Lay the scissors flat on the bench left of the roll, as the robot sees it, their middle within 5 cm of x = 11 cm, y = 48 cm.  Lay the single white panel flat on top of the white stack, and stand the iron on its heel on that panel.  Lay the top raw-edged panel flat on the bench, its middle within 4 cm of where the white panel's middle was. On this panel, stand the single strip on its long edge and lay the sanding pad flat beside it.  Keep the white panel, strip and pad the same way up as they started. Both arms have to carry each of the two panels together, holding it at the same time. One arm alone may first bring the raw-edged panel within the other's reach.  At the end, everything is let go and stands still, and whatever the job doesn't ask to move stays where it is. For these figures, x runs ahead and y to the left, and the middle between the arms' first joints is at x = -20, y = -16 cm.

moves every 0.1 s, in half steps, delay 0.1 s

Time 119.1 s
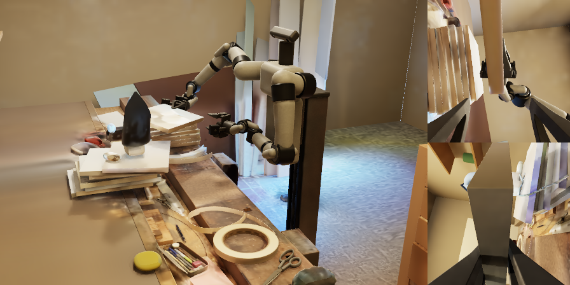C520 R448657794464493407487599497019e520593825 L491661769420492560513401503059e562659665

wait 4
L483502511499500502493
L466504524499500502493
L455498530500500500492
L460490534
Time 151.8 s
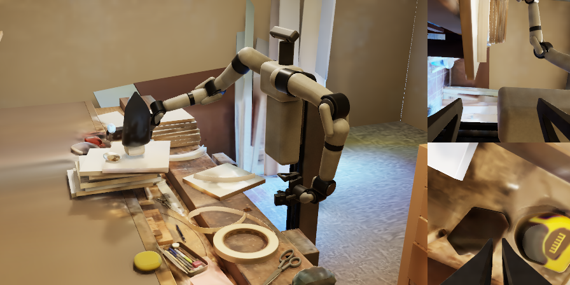C520 R411713774481596479428501569009e499630795 L561695675440499580495400495074e596605627

R501514492
R500510494503500497500
R501510496503502497500
R498510493505500498500
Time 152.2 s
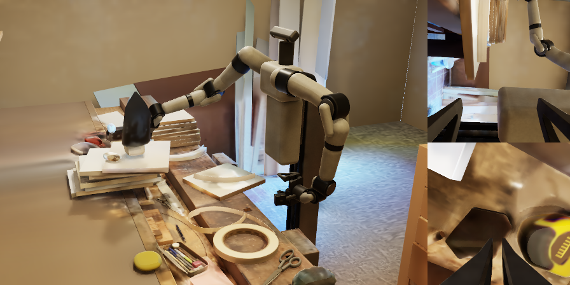C520 R412715774483597482428500570009e498630791 L561695675440499580495400495074e596605627

R498512493505500498500
R501516492506500496500
R501516492506500496500
R500510489
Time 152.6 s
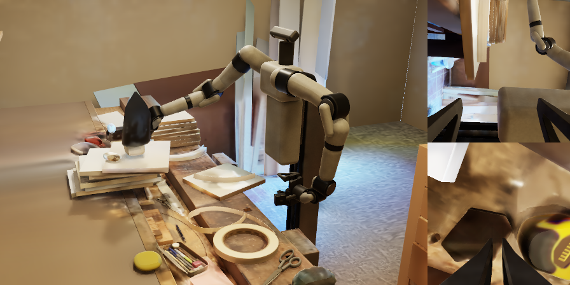C520 R412718774485598487429498570009e496630787 L561695675440499580495400495074e596605627

R500510489
R499512496501500498500
R503516497
R501512492
